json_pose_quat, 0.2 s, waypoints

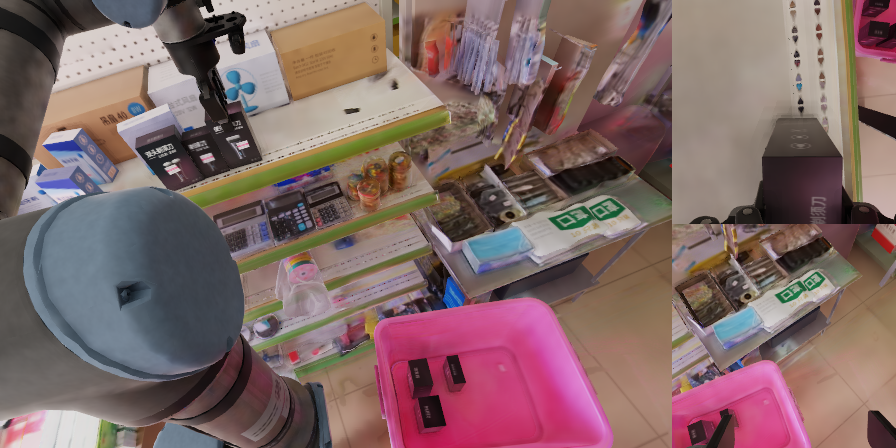R 378 -357 142, 49 -1 -87, 2 -100 2, 88. L 519 447 101, 0 1 -100, -84 -54 -1, 44. Camera 71 3 468, 53 31 -79, 31 -94 -16
{"right": {"position": [0.378, -0.357, 0.142], "rotation": [0.007, 0.967, 0.012, 0.255], "gripper": 0.088}, "left": {"position": [0.519, 0.447, 0.101], "rotation": [0.004, -0.876, 0.482, 0.000], "gripper": 0.044}}

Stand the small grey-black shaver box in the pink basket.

{"left": {"position": [0.520, 0.447, 0.118], "rotation": [0.003, -0.876, 0.482, 0.000], "gripper": 0.005}}
